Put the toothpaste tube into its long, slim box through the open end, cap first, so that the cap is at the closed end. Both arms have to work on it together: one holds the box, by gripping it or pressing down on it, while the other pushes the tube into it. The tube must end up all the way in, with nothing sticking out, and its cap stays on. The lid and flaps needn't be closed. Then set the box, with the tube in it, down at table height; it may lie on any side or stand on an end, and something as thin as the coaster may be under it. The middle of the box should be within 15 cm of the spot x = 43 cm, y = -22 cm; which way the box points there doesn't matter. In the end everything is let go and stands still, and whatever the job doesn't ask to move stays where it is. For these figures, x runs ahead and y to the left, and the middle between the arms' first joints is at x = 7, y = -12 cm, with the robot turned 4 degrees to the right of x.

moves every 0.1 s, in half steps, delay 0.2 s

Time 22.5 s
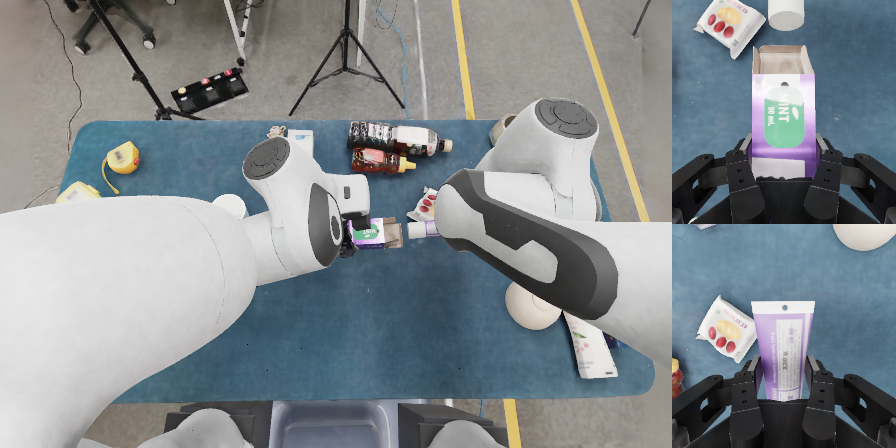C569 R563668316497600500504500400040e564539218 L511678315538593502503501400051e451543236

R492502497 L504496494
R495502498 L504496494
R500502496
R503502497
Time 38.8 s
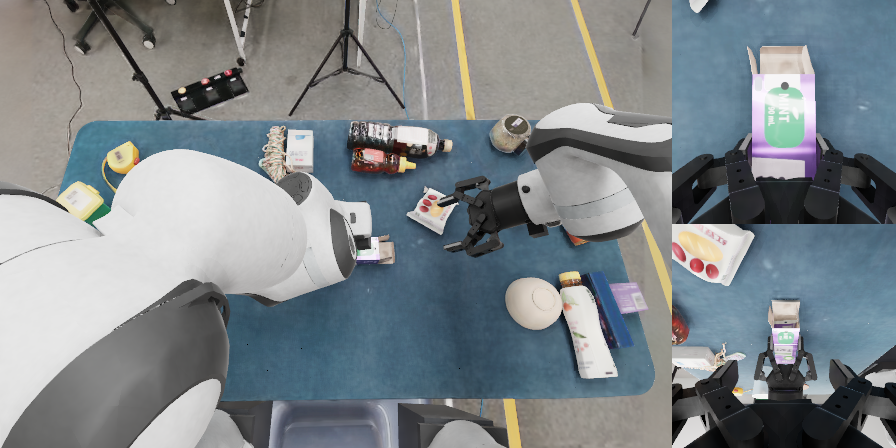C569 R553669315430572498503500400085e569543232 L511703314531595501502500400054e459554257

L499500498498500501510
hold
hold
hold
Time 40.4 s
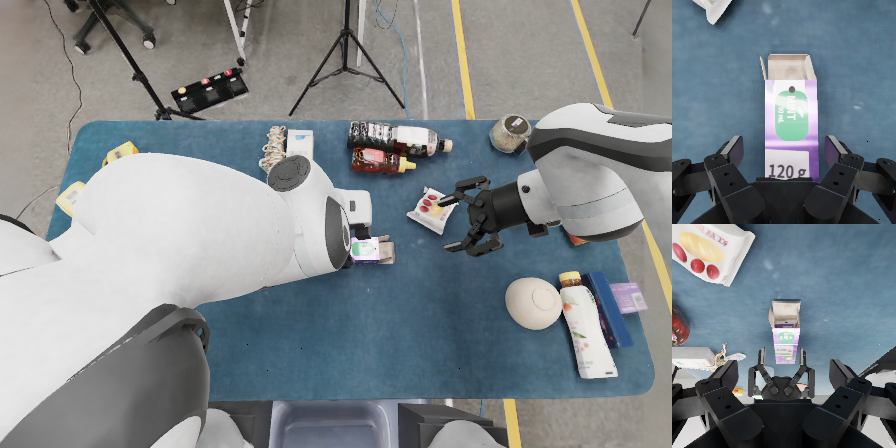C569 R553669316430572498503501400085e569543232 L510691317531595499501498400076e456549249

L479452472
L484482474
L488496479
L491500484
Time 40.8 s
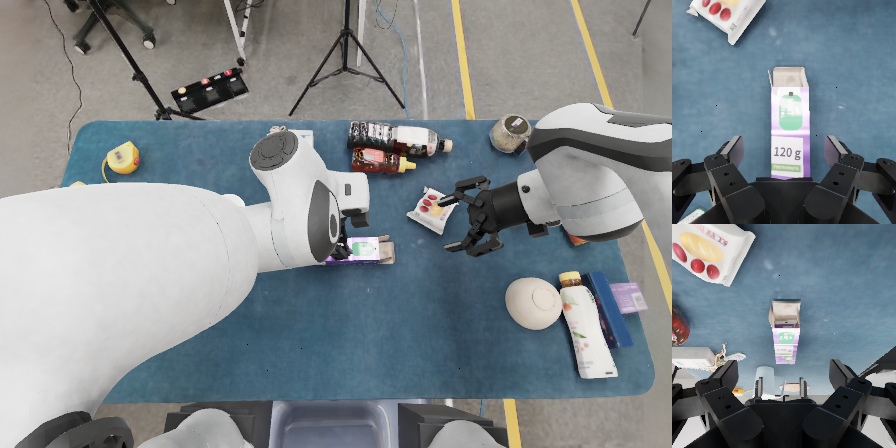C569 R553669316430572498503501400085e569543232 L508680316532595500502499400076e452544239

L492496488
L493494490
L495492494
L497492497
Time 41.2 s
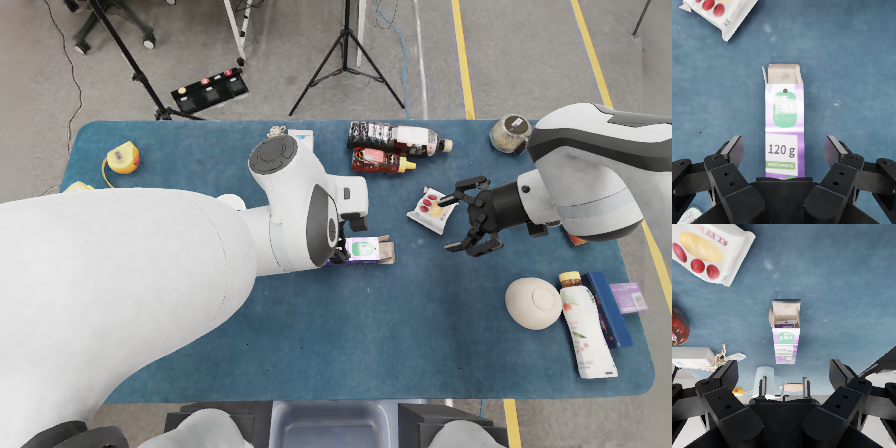C569 R553669316430572498503501400085e569543232 L507681314531595499502499400076e452544238

L497494499
hold
hold
hold
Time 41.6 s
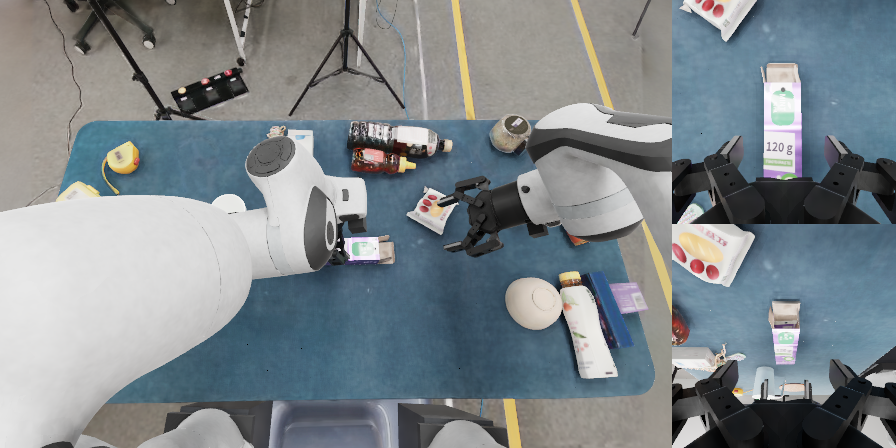C569 R553669315430572498503500400085e569543233 L507680313531595500502499400076e451543237

L501504502
L501504502
L502504504
L502504504
L502504504
L502504504
L502504504
L502504504
L502504504
L502504504
L502502504
L502502504
L502500504
L502500505
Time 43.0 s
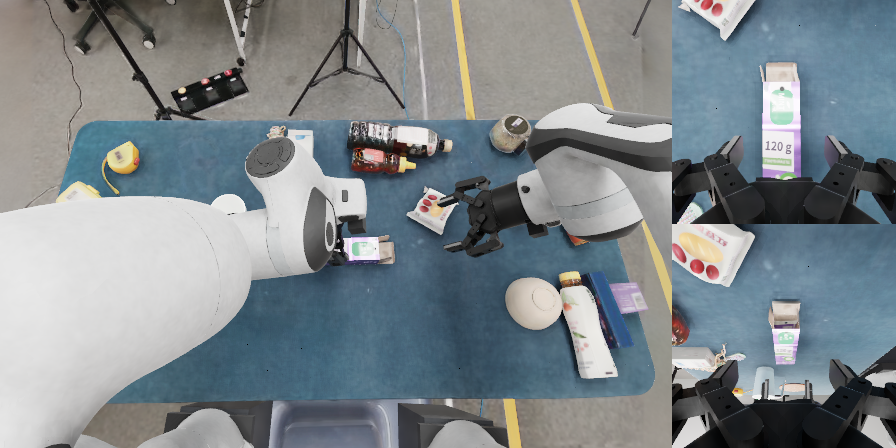C569 R553669315430572498503500400085e569543233 L506680313531595500502499400076e451543237

L502500504
L502500504
hold
hold
hold
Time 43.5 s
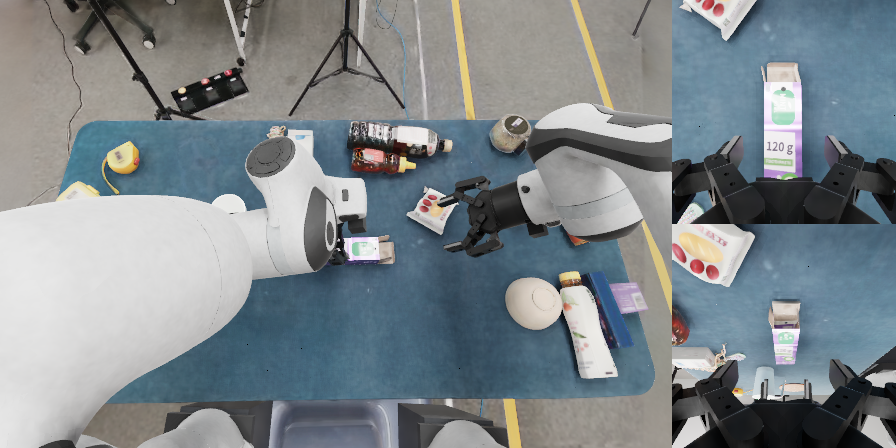C569 R553669315430572498503500400085e569543233 L507680313531595500502499400076e451543237

hold
hold
hold
hold
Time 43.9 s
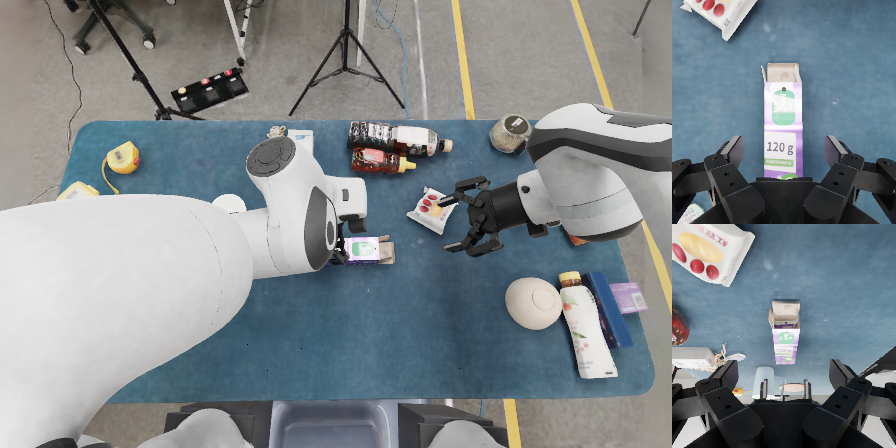C569 R553669315430572498503500400085e569543233 L507680314531595500502499400076e452543237

hold
hold
hold
hold
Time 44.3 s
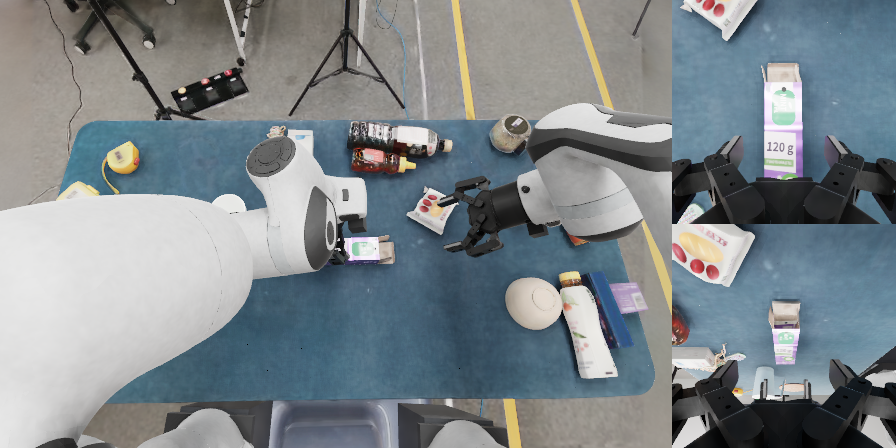C569 R553669315430572498503500400085e569543233 L507680314531595500502499400076e452543237

hold
hold
hold
hold
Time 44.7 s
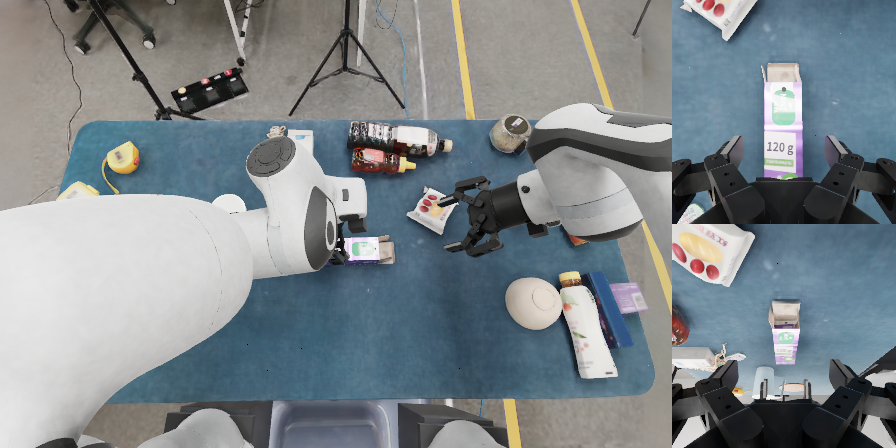C569 R553669315430572498503500400085e569543233 L507680314531595500502499400076e452543237

done
